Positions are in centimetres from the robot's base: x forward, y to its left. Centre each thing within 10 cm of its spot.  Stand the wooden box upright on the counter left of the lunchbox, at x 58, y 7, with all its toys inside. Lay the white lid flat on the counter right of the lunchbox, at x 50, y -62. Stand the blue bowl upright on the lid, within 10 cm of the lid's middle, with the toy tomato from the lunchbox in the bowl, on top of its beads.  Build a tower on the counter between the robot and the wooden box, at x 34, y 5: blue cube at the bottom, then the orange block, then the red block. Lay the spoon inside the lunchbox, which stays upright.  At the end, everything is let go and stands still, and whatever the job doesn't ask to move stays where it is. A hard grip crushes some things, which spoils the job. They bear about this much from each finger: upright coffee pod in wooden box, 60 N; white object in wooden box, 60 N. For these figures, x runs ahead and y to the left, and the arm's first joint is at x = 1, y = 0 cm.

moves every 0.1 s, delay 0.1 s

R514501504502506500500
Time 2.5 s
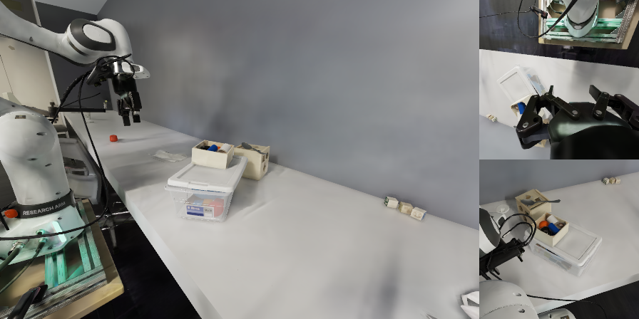C519 R401532423516597481424525560088e320465339

R529503507503512501500
R535503509504514501500
R545503512504518501500
R550502514504520501500
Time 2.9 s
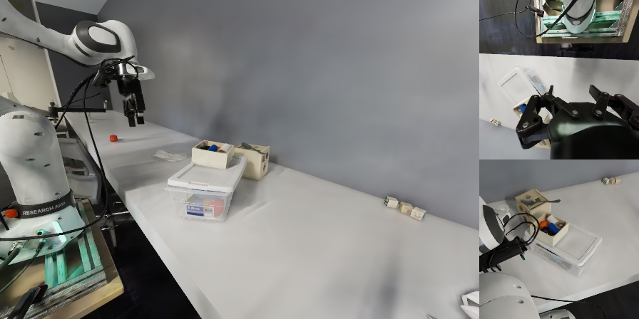C519 R406533424514597482429523567088e322463343

R546500514504518501500
R548500515504518501500
R550500515504519501500
R545499514504518501500
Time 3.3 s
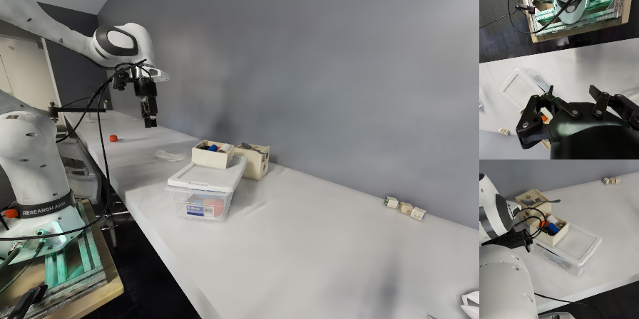C519 R418534427510598484442519579088e327457352

R547500515504519501460
R549501516504520501460
R545500515504518501460
R547501516505519501460
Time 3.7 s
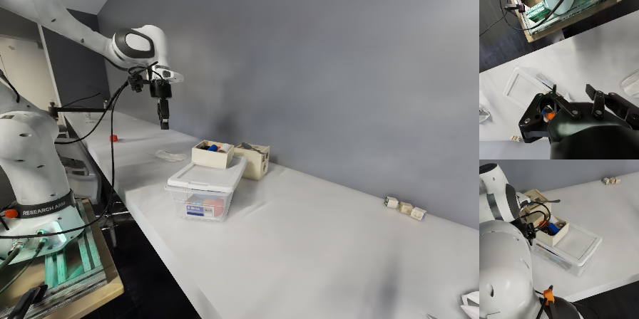C519 R430535430508599486456516589070e335452361

R549501517506520501460
R545501516506518501469
R547501517506519502479
R549502517506520502488
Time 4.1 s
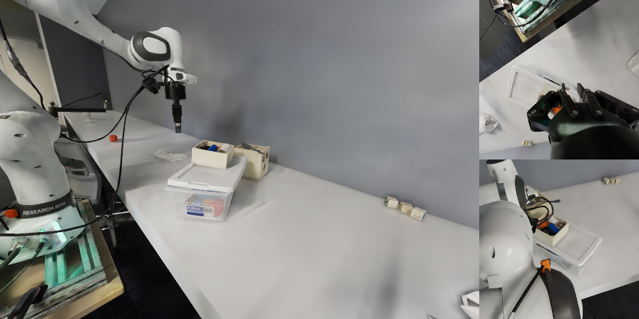C519 R442536433505599489472512595030e344449368

R544501517506518502500
R547502517506519502500
R546502517506519501500
R544501516505518501500
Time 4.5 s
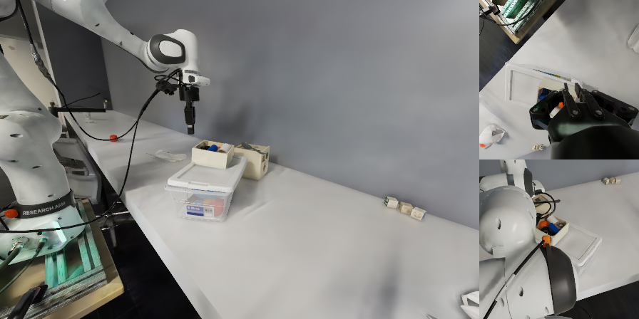C519 R455537436502600493491507599024e355447375

R533500513504513501500
R529500512504511501500
R525499511504510501500
R524499510504510501500
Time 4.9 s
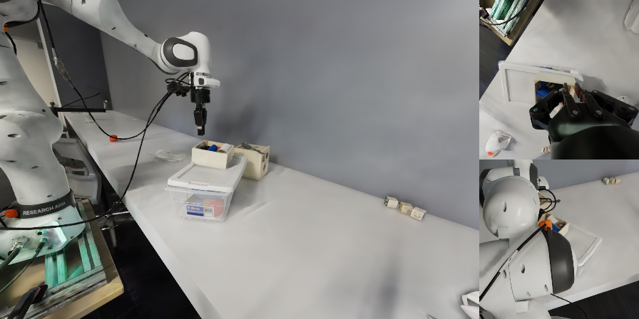C519 R463538439501600495501505600024e362448378

R522498509504509501500
R520499508504508500500
R518499507503507500500
R516499506503507500500
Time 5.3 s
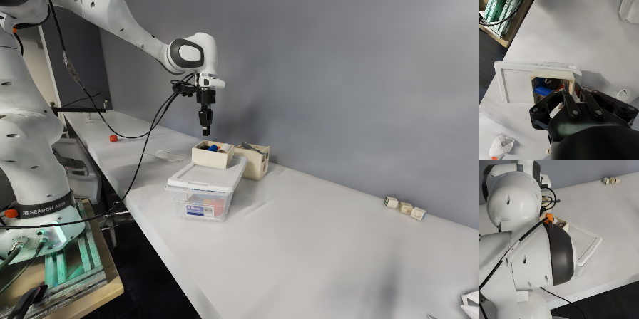C519 R468539440501600497508503600024e366448380

R516498506503507500500
R516498506503507500500
R513498506503505500500
R510498505503504500500
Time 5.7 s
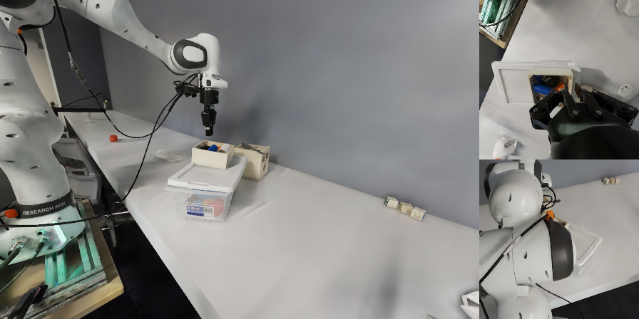C519 R471539441500600498513502599024e369448381

R508498504503503500500
R506498504503502500500
R506498503502502500500
R506498503502502500500
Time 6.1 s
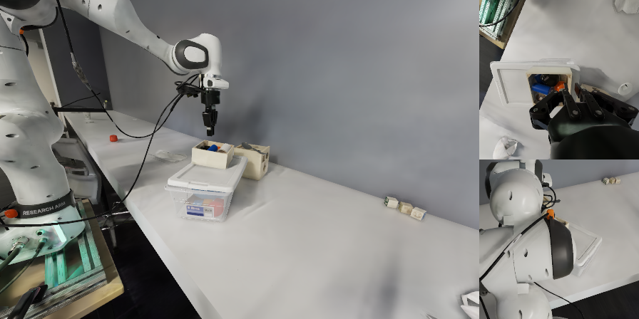C519 R471539441500600498514501599024e370449382

R505498502
R504499502
R502500501
hold
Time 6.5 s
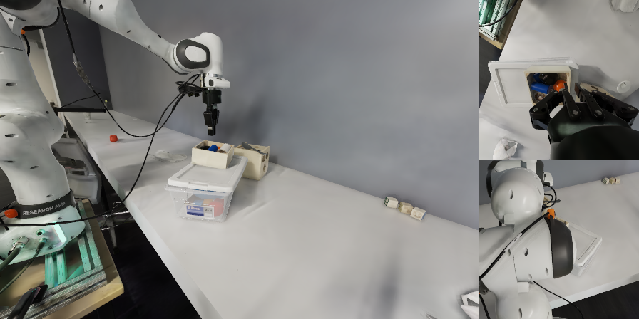C519 R473538442500600500516500599024e371449382

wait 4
R499509501
R500516501
R500522501
R498525500
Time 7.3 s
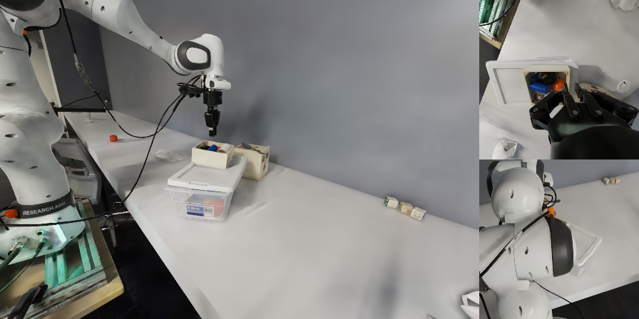C519 R474540442500600500516500599024e371449382

R497523499
R496518499
R496515498
R496513498
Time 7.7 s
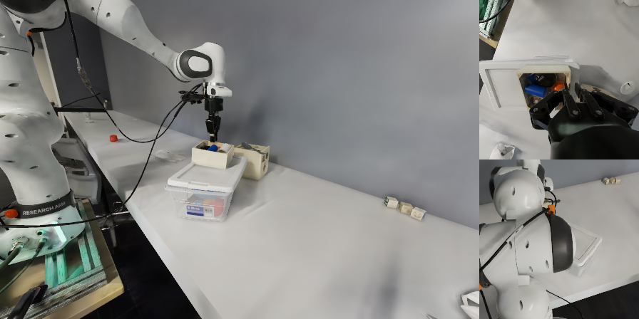C519 R474546443500600500516500599024e374449384

R496512498
R496513498500499500500
R495510498
R495508498
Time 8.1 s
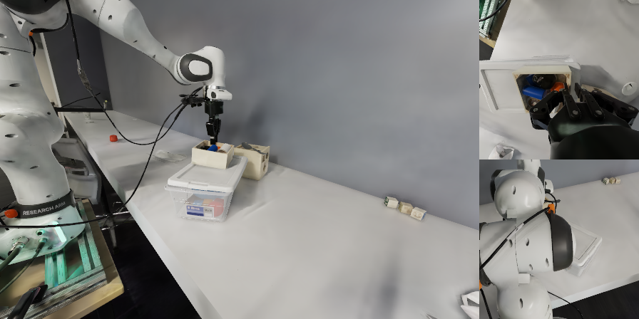C519 R475549443500600500516500599024e375450384

R495505498
R495504498
R495503498
R495503498500499500476
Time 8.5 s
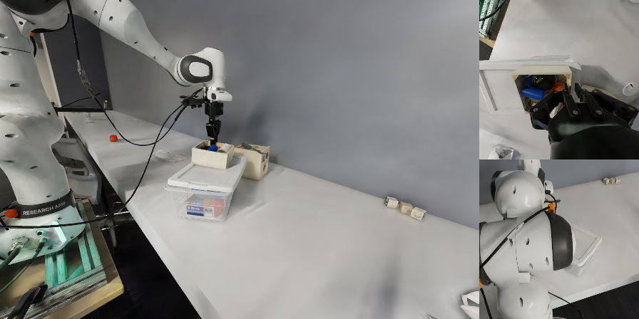C519 R475550443500600500516500599024e375450384

R495502498500499500476
R496501498500499499479
R497499499500499499490
R497498499500499499494
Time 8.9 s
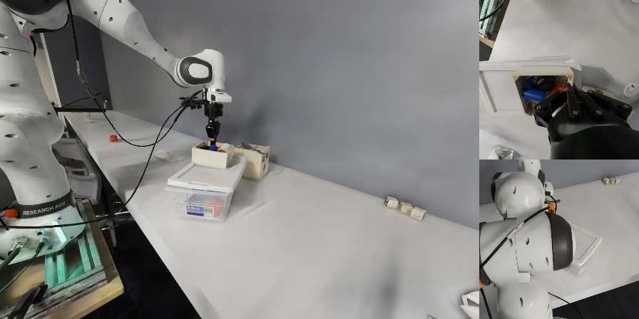C519 R474551443500600500516500599006e375450384

R497498499500499500494
R498498499500499500494
R499498499
hold
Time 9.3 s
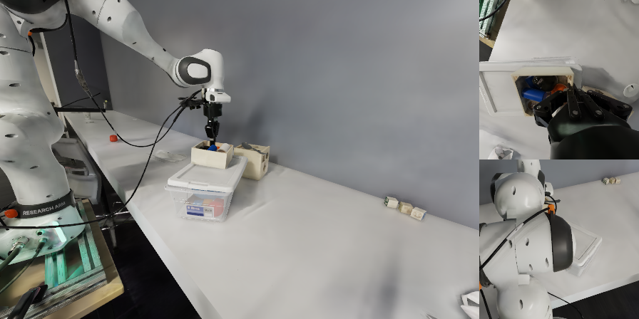C519 R473551442500600500515500599005e374449384

hold
hold
R501498501
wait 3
R501487501
R501476501
R497471514499505500495
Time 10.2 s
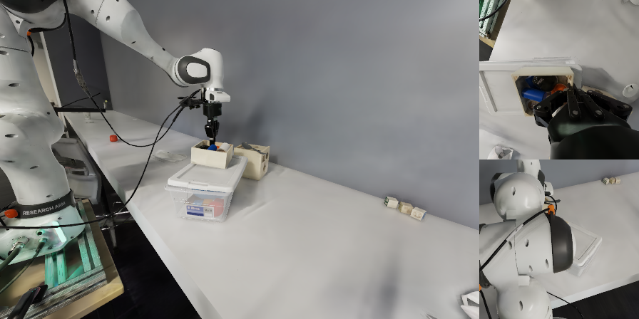C519 R474549442501600501515499599005e373449383

R491470526499510500495
R488474534498514500495
R485485541497517500495
R485493543496519500495
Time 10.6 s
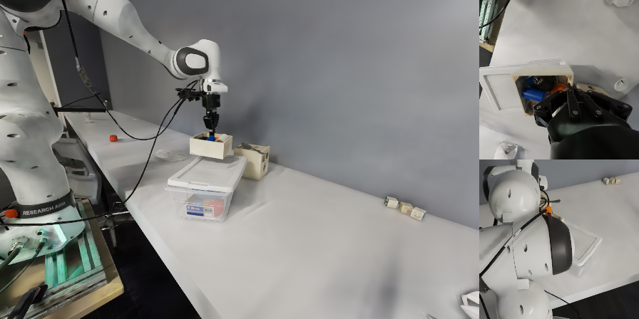C519 R471541449503600502522498598005e371449383

R488499542496520500495
R491503542495521500495
R493505543495521499495
R495506543495521499495
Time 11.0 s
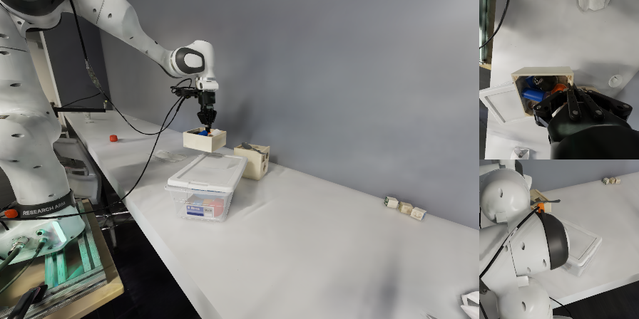C519 R465540465505600501541497591005e372450387

R495507544495521499495
R494507545495521499495
R494508546495521499495
R495514544495519500495
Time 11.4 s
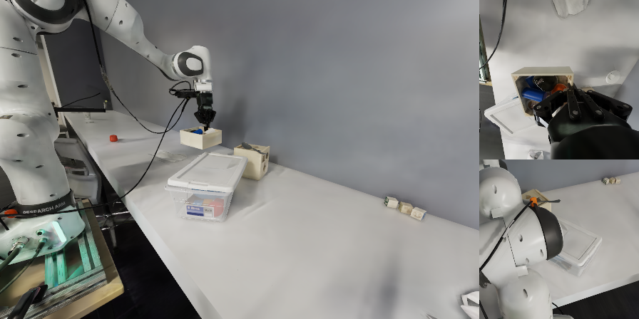C519 R460541478507600499557497582005e376451392

R496521543495517500495
R497527541495515500495
R500524530495512500495
R501530526496509500495
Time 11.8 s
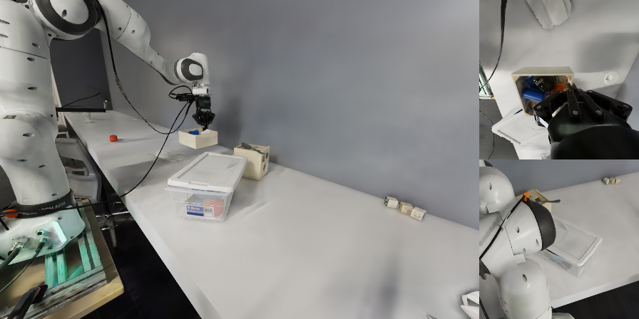C519 R457546489507600497566497575005e380454397

R502535523496506500495
R502541524497505500495
R504535521498504499495
R504538522498503499495
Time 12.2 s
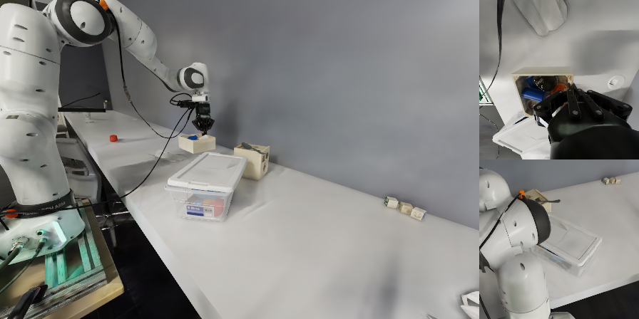C519 R455555494506600495570500572005e384457402

R504541521498503499495
R504543522499503499495
R504538520499503499495
R505536515499502498495
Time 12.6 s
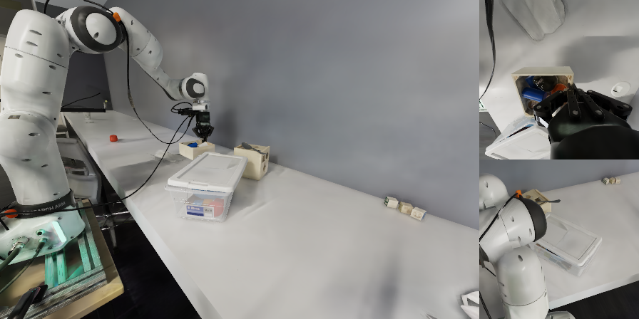C519 R453566500505600494570500571005e388461407

R507532511499502498495
R507529508499502498495
R507527506499502498495
R507524504499502498495
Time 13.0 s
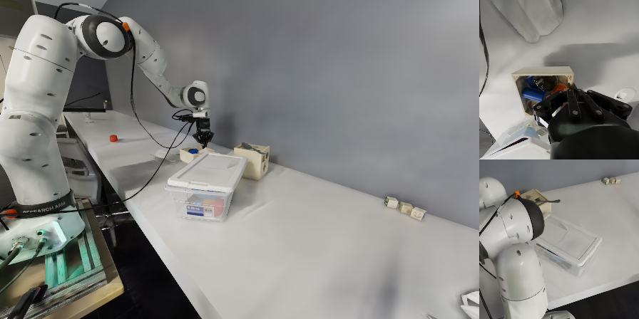C519 R453573502506600494570500571005e391464410

R506521503498502499495
R505519502498503499495
R505517502498503498495
R506516503499502498495
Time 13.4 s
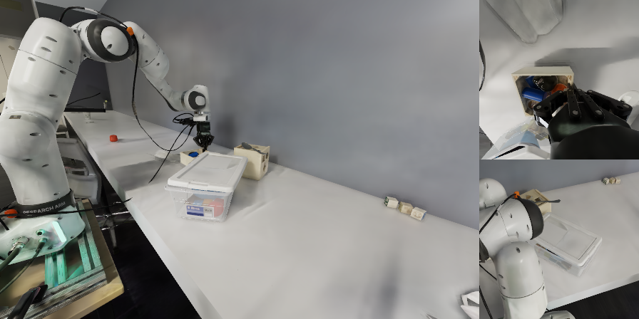C519 R453577502505600494570501571005e392465412

R506517503499502498495
R506515502499502498495
R506513501499502498495
R505510501498502498495
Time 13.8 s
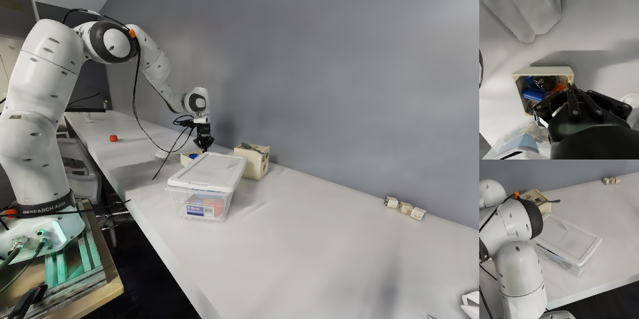C519 R454580503505600494570500571005e393466412

R505508501498502498495
R505507501498502498495
R505507500498502498515
R505507501499502499515
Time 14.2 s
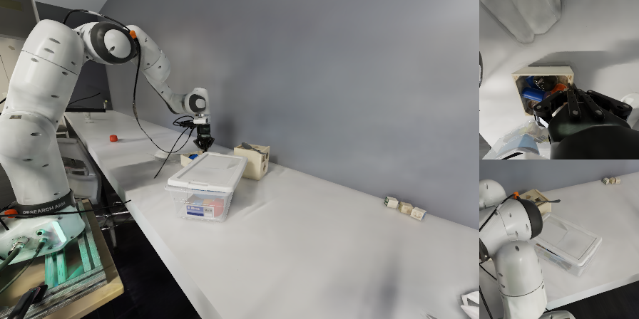C519 R454581503506600493571500571006e393466413

R504505502499501499514
R503504502
R501503502
R500502501
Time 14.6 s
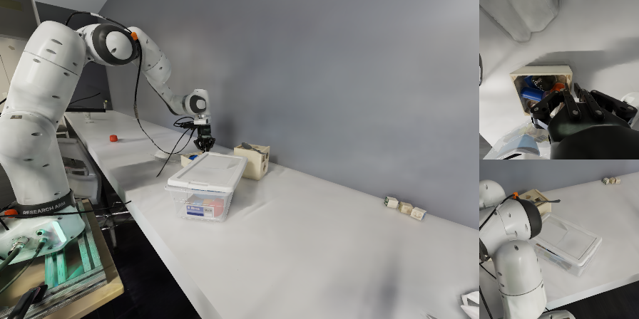C519 R455582503507599493571500570020e393467414

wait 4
R499499498
R499499498
R499499498
R499499498
R499499498
R499499498
R499499498
R499499498
R499499498
R499499498
R499499498
R499499498
hold
hold
R498476499500501500500
R496454499
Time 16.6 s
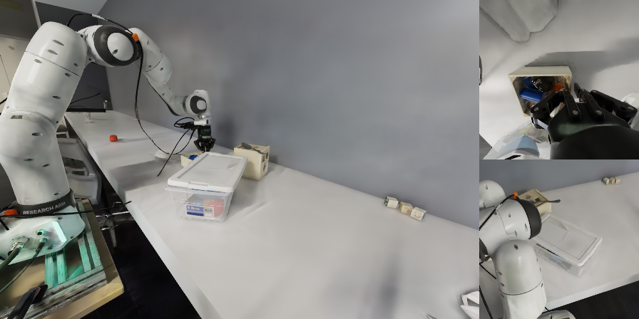C519 R455582503507599492572500570020e393467414

R497442483501507501500
R497439468503512501500
R497451457503515502500
R498466450503516502500
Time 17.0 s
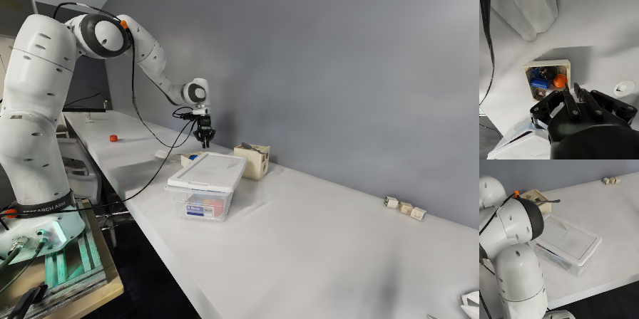C519 R456567499508599492575500566020e389462409

R497477448503516502500
R494488463503512502500
R493489464503512502523
R493488463503513502523
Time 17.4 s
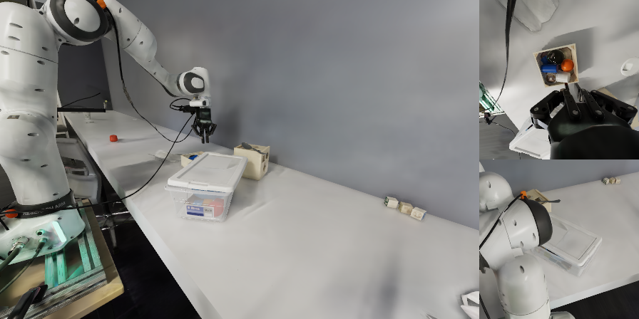C519 R457558485506600492583499555022e382456400

R495485458503515501520
R496488467503512501511
R496488465503513501500
R495489463503514501500
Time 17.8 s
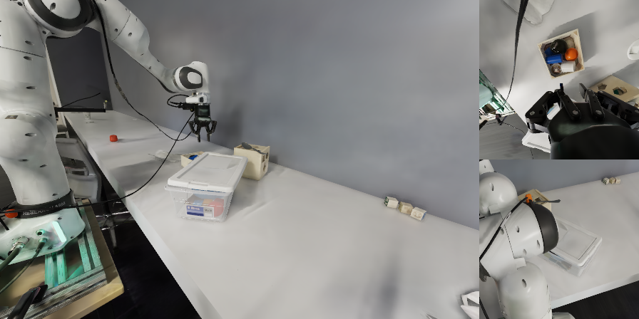C519 R457554475505600493589499546044e377452394

R495489457504516501500
R495491466503513501500
R495492464504513501500
R495493463504514501500
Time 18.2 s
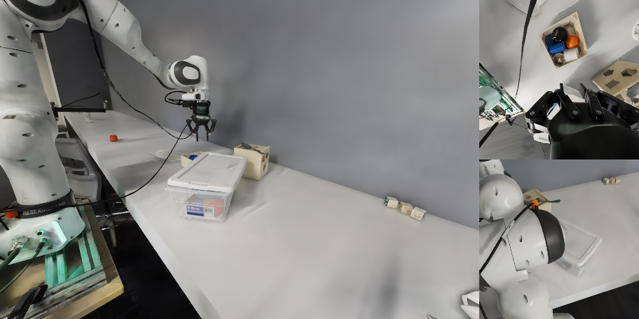C519 R458550462504600493594499533044e372450387

R496493457504516501500
R497495467503513501500
R497495465503514501500
R496497464504515501500
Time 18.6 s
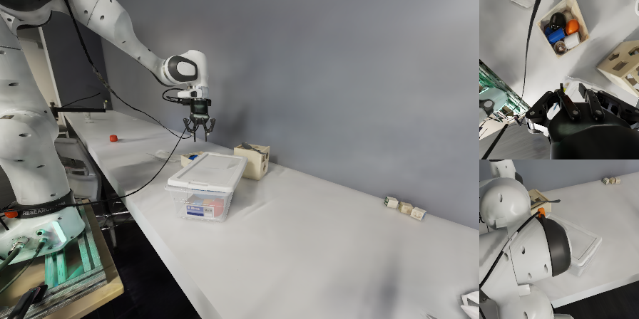C519 R458549451503600494598499521044e366448382

R497497458504517501500
R497498467504513501500
R497498466504513500500
R497498464504514500500
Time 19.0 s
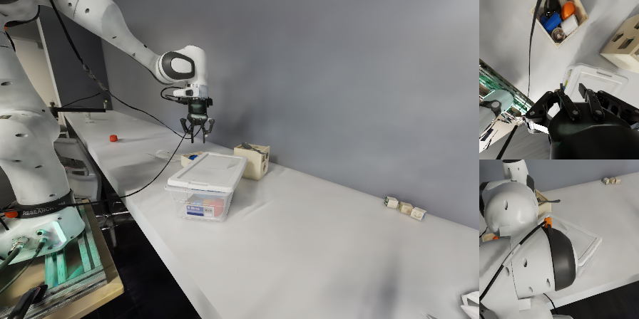C519 R458548440501600495600499510044e362448378

R497499462504516500500
R498499469504513500500
R498498472504512500500
R499499478503511500500
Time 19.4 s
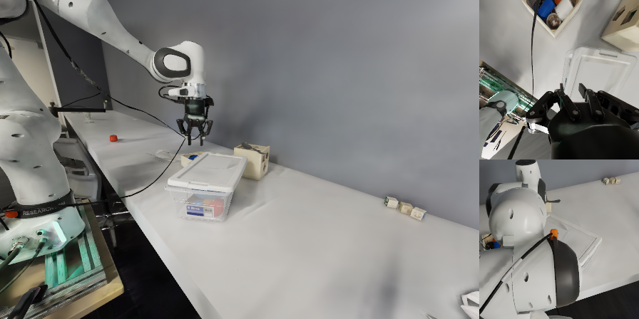C519 R458548429500600496600500498044e358447374

R499499480503510500500
R499499483503509500500
R499499486503508499500
R499499489503507499500
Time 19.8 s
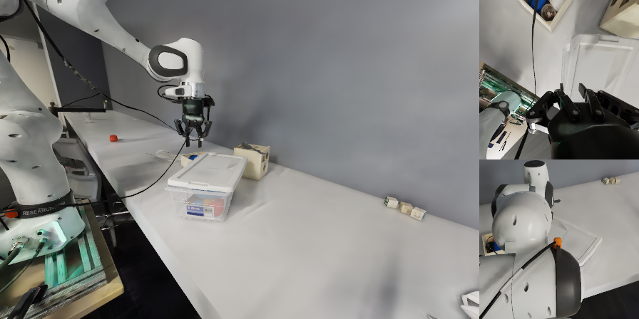C519 R458548422500600497599500490044e355447372

R500499491503507499500
R501499492503506499500
R501499493503506499500
R502499493503506499500
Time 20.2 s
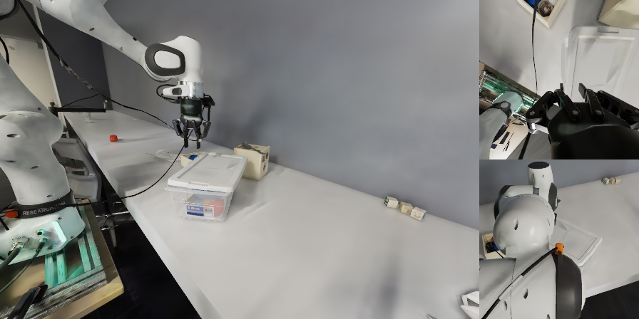C519 R457548418500600498599500486044e353447371

R501499496502505499500
R502499498502504499500
R501499501502503499500
R502499502502502499500
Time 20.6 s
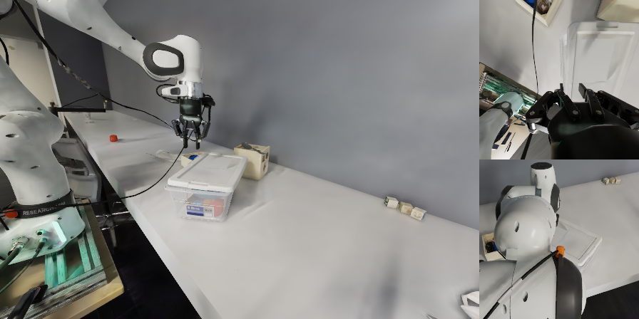C519 R457547417500600498599500483044e352448370

R502499502502502499500
R502499502502502499500
R502499502502502499500
R502499502
R502500502
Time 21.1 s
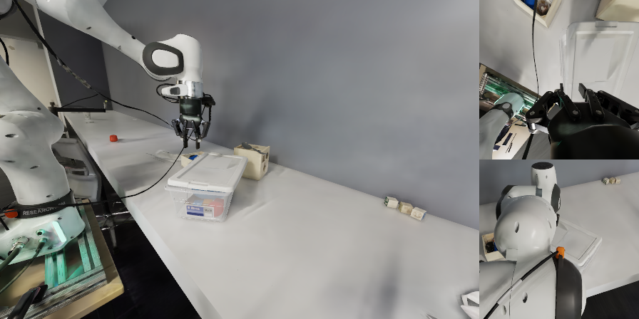C519 R457547416499600499598500481044e352448370

R501501502
R501501502
R501501501
hold
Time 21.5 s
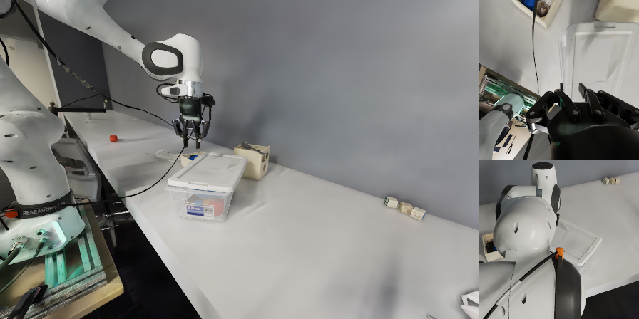C519 R458547417500600500598500481044e352448370

hold
hold
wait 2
R502512498
R503522496
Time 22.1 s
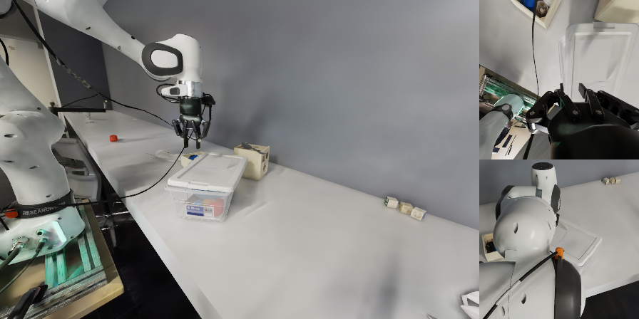C519 R458547417501600500598499481044e352448370

R504528495
R504524496
R504522498
R505519499
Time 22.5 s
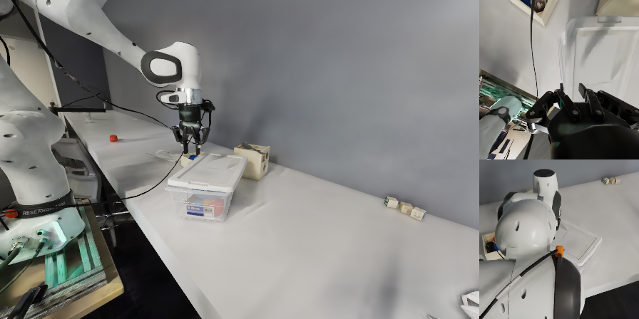C519 R458553416501600500598499480044e352448371

R504518500
R504517499
R504515500
R504514500
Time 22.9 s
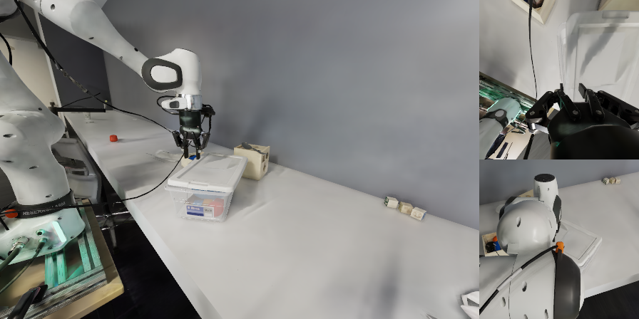C519 R458557416501600500598499480044e354447372

R504514500
R504514500
R504512500
R504508500
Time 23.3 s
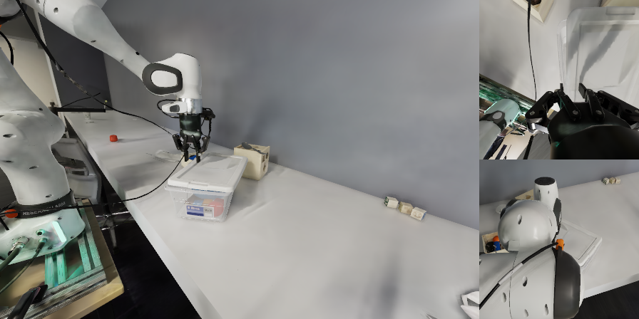C519 R458560416501600500598499480044e355447372

R504506500
R504504500
R504504500
R504504500500499501460
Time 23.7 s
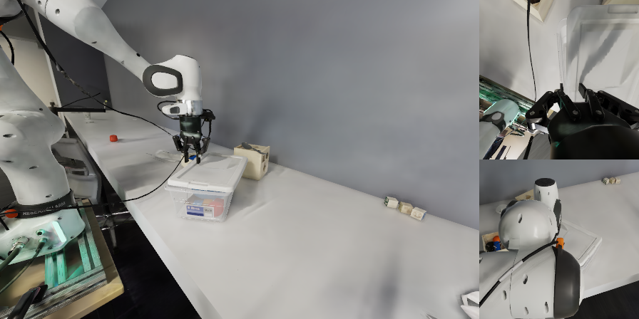C519 R458561416501600500598499480044e356447372

R504503500500499501460
R504502500500499501460
R503500500500499501469
R502500500500499501475
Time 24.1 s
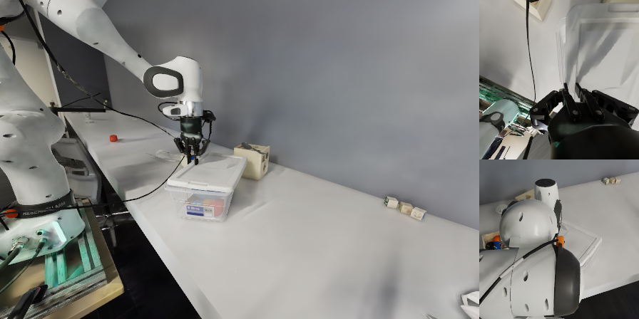C519 R458562416501600500598499480025e357447373

R501500500500499501475
R501500500500500501475
hold
hold
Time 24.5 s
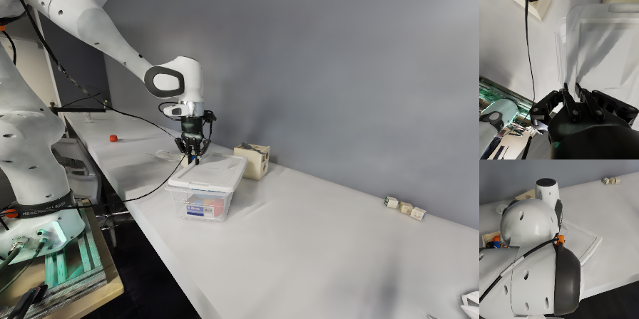C519 R459562415501600500598499481024e358447373

R498500501
R497500501
R497500501
R497500501
R497500501
R497500501
R497500501
R497500500
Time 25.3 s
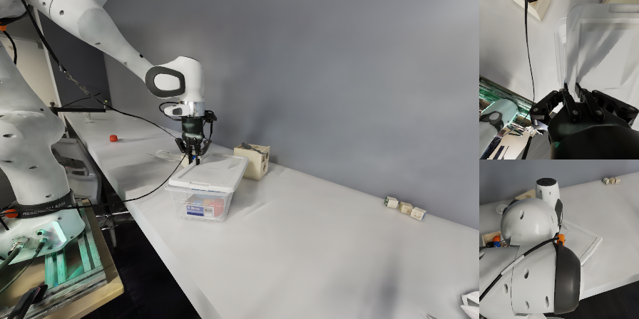C519 R459562416501600500598499481024e358447373

R498500500
hold
R499485500
R499470500
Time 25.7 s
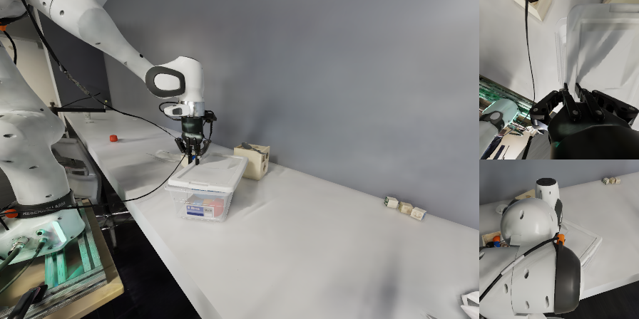C519 R459562416500600500598500481024e358447373

R507452495
R516436489
R527446480501501497490
R536462472501501497490
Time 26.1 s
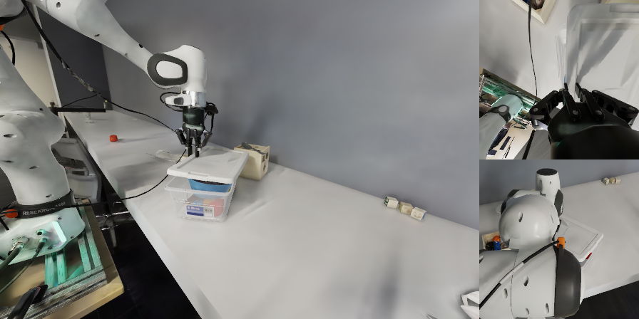C519 R461550415498600500598502480024e357447372

R541481466
R534493471
R537498472
R540498472
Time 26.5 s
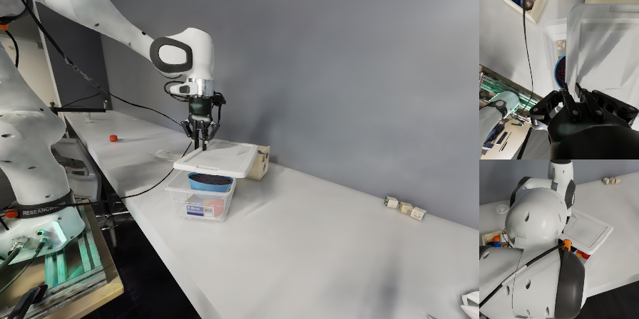C519 R469546407498600501598502479024e360447372

R545497469498501498490
R538496473498501498490
R540496472498501498490
R541496471
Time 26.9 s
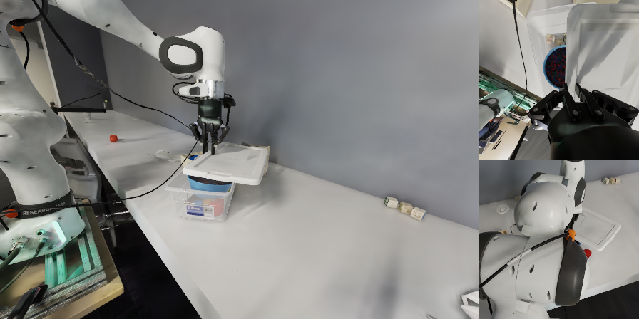C519 R478547400498600501598502478024e367448374

R545495468
R537495473
R539495472499501498490
R540495472
